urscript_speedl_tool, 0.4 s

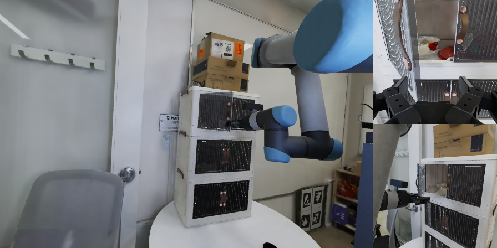R 243 18 769, -31 18 93, 95 0 32, 80. Camera 628, 0 3 100, 100 -6 0

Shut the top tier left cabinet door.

speedl(in_tool([0.007, 0.037, 0.043, 0.00, 0.00, 0.00]), a=5)
rq_move(15)
